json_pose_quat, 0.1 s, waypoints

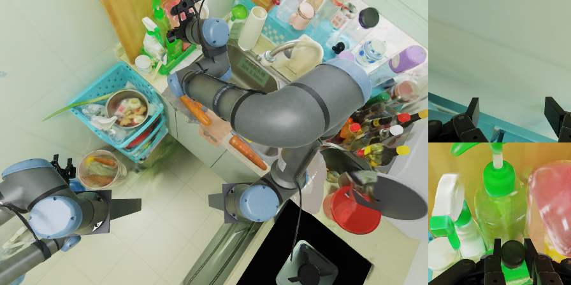R 677 -33 1039, 60 44 -67, 59 -81 0, 26. L 264 531 624, 99 6 -11, 8 35 93, 71. Camera 34 -57 1748, 25 -15 -96, -6 -99 14
{"right": {"position": [0.677, -0.033, 1.039], "rotation": [0.127, -0.869, -0.283, -0.384], "gripper": 0.026}, "left": {"position": [0.264, 0.531, 0.624], "rotation": [0.537, 0.405, 0.623, 0.399], "gripper": 0.071}}

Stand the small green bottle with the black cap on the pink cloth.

{"right": {"position": [0.671, -0.036, 1.070], "rotation": [0.128, -0.868, -0.283, -0.387], "gripper": 0.000}, "left": {"position": [0.263, 0.532, 0.625], "rotation": [0.537, 0.404, 0.624, 0.399], "gripper": 0.070}}
